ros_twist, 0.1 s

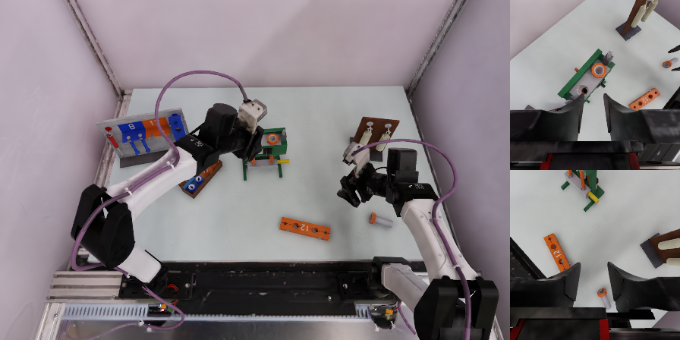R 253 -229 144, 53 58 -61, 76 -65 5, 56. L 354 32 209, 59 -61 -53, -71 -70 2, 39. Camera -179 16 960, 51 2 -86, 1 -100 -1

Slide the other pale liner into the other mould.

right_twist: {linear: {x: -0.035, y: -0.049, z: -0.041}, angular: {x: -0.43, y: 0.24, z: 0.04}}
right_gripper: {position: 0.056}
left_twist: {linear: {x: -0.061, y: 0.128, z: 0.010}, angular: {x: -0.32, y: -0.24, z: -0.14}}
left_gripper: {position: 0.038}
